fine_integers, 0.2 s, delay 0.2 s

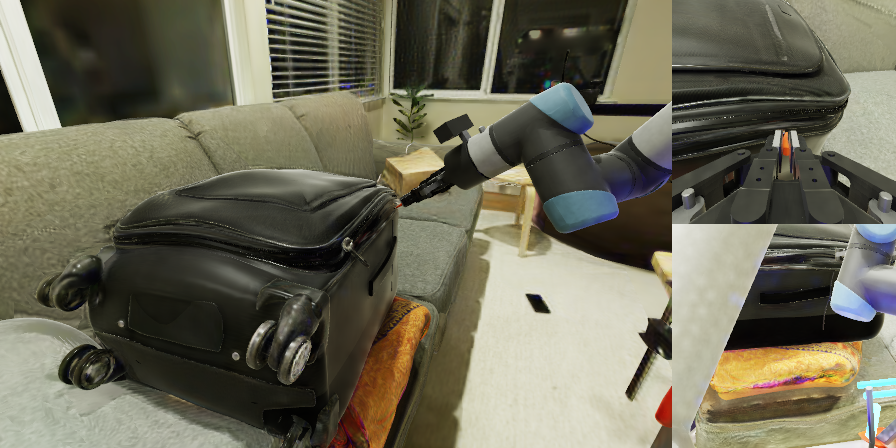R 760 -304 341, 77 -18 -61, -20 -98 5, 6. Camera 590 325 570, 43 -80 -40, -89 -46 -3
76048,-30403,34063,27017,-2362,13164,646

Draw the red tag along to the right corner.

76562,-34410,32848,27069,-2399,13117,6
